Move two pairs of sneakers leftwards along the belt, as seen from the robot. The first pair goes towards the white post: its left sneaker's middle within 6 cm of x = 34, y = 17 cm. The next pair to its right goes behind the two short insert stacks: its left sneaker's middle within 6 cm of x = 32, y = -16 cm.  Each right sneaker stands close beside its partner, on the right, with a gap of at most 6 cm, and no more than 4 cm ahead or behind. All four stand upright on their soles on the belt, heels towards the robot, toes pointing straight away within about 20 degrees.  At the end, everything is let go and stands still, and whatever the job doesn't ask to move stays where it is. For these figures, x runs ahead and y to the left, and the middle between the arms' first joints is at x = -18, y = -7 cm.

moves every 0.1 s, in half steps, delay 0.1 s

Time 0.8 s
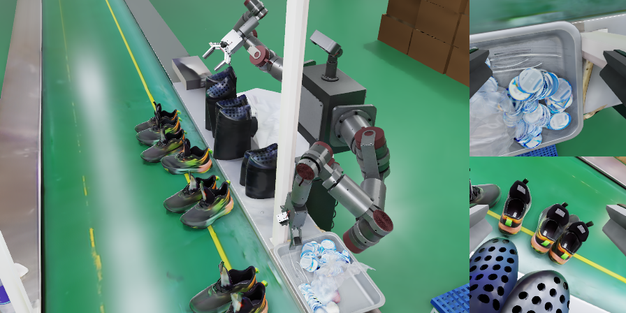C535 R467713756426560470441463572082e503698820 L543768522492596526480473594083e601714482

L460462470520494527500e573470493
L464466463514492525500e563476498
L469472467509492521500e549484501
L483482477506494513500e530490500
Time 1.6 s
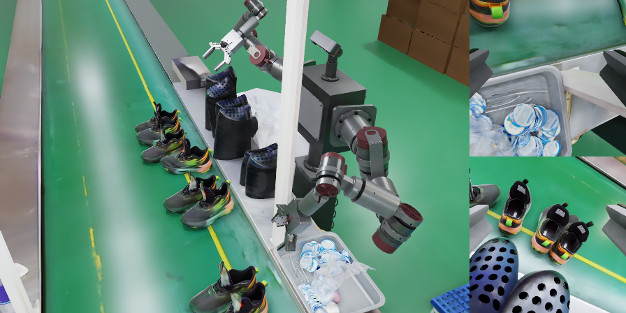C535 R467713756426560470441463572082e503698820 L533759515469587538485456588083e617707480

hold
L496500505502504501500e496500500
L477502521502510505500e483502500
L452504544504518512500e470506500
L433506565506528519500e455508500
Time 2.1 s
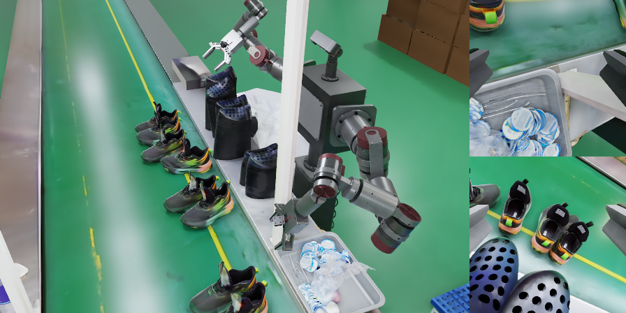C535 R467713756426560470441463572082e503698820 L529760518468586541491454589083e615708480

L418508585508534524500e444510503
L409510601509538527500e431512507
L405510614508540531500e423514512
L400510625506540534500e419514517
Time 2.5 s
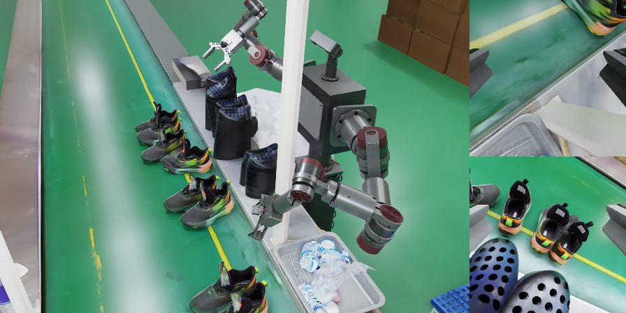C535 R467713756426560470441463572082e503698820 L511761536465576554525452584083e602710482

L405510631506538536500e417514523
L408510632505536538500e419516528
L417512631504534540500e420516532
L427514629503530539500e425514536
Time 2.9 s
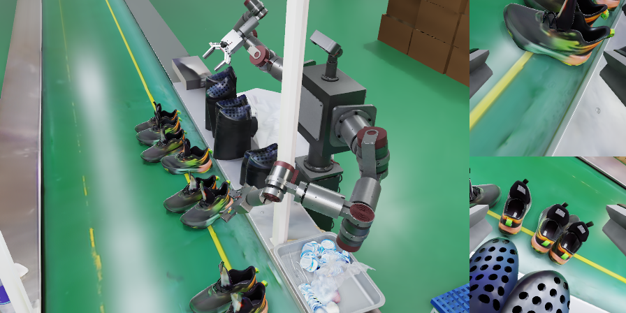C535 R467713756426560470441463572082e503698820 L490763563461564567561463570083e585713487

L435514619500526534500e430512540
L446514606497522531500e436512540
L456510595498518529500e448510536
L468510576497514525500e458508532
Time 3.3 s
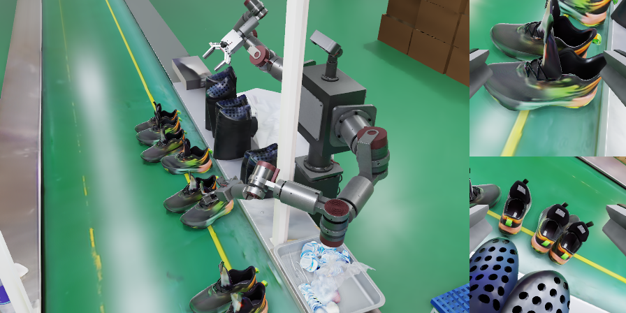C535 R467713756426560470441463572082e503698820 L477766587459554574580483557083e572715494

L477508556498510516500e470506523
L490506533498506510500e484504515
L497502514e494502504
hold
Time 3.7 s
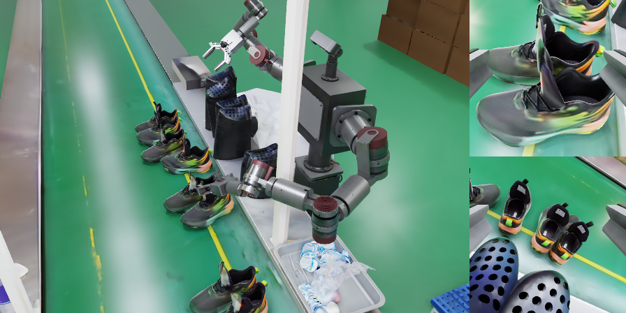C535 R467713756426560470441463572082e503698820 L473767597458550576585493552083e566717499

hold
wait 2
R501500498e502498501
R503498492501498498500e504492501
R504494484504494495500e508482503
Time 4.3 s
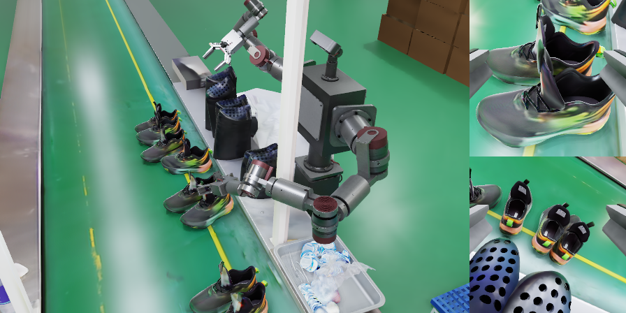C535 R467713755426561470441464572082e503698820 L473767597458550576585493552083e566717499

R505492474505492491500e514470503
R507492464506492489500e515460501
R506492455509490488500e516450497
R505492446509486486500e514442492
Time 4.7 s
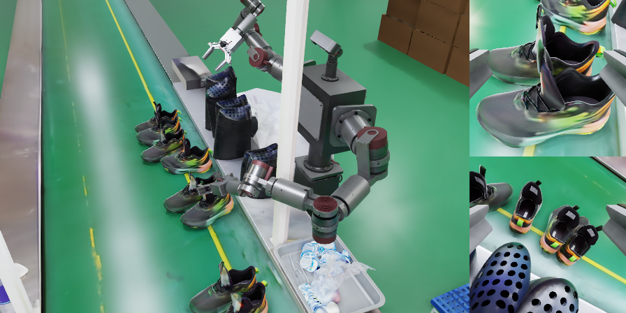C535 R468711749432566468434465567082e505691820 L473767597458550576585493552083e566717499

R500492436508486484500e510436485
R494494423508486484500e505428474
R490500411508484484500e497422463
R484506400508484484500e488422451
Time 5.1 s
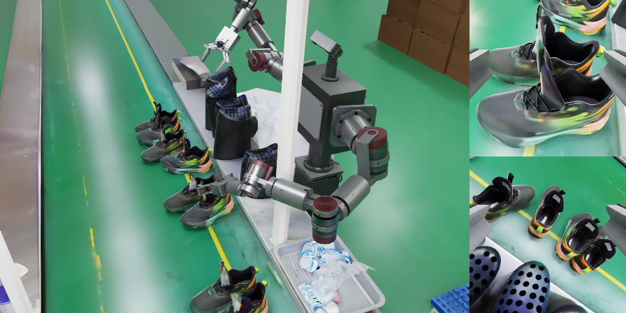C535 R468708733443574463423469556082e506677815 L473767597458550576585493552083e566717499

R478516392508484484500e478424439
R474528381506484483500e468430426
R470540374506484483500e459440415
R469556369506482485500e452452405
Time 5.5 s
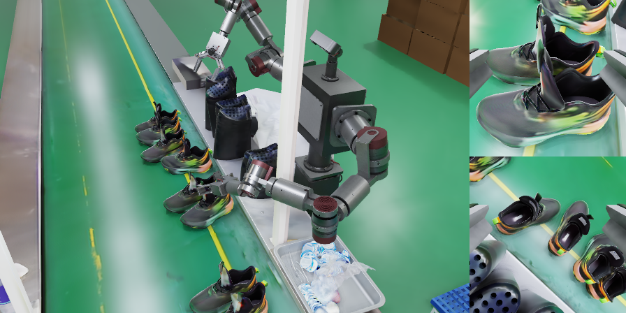C535 R463711709457581460414477545082e501663802 L473767597458550576585493552083e566717499

R470572367504482484500e446466399
R472584368501484485500e441482393
R478596370500486487500e440498390
R486606376500484487500e440512390
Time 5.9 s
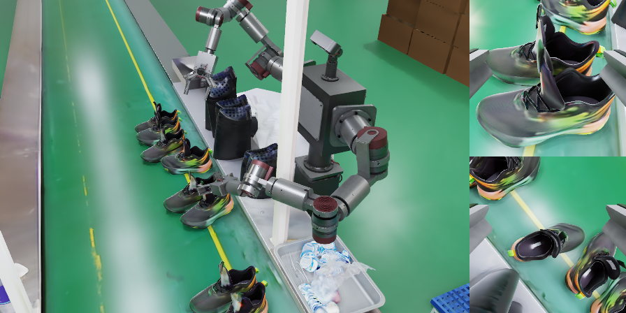C535 R456725680471584455407485533082e491657782 L473767597458550576585493552083e566717499

R492612382500484487500e443526394
R499616393500488487500e448538398
R508616405500488489500e455546409
R515610414497490490500e463550420
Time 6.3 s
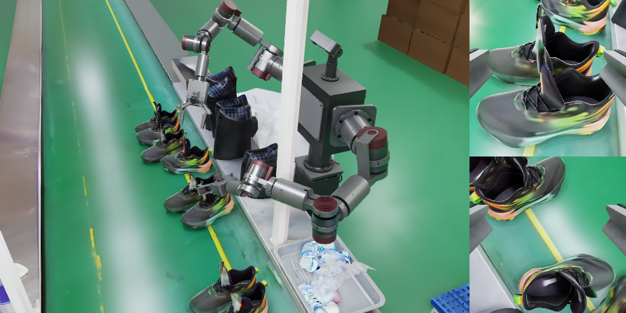C535 R454747656482586452403493523082e480662761 L473767597458550576585493552083e566717499

R520598429497492490500e472550432
R522586442496492492500e478546445
R519572454498494495500e484540456
R516552468500496496500e489530466
